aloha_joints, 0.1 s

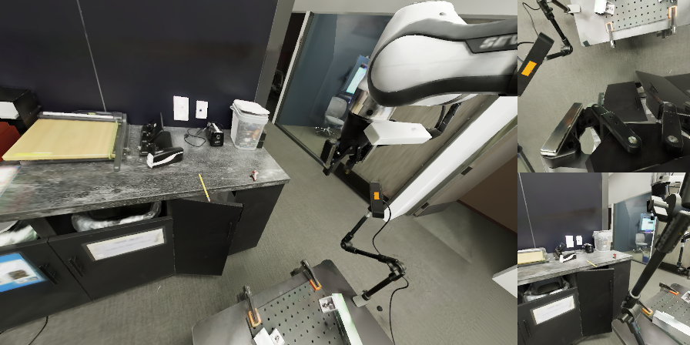R joints -6 -23 0 -127 -9 105 5, 436 -76 340, 0 -15 -99, 14 98 -14, 67. Camera 183 355 565, 68 -47 -57, -39 -88 25
[-0.096, -0.395, 0.003, -2.217, -0.154, 1.841, 0.086, 0.75]

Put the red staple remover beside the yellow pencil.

[-0.096, -0.364, 0.004, -2.219, -0.147, 1.893, 0.095, 0.53]
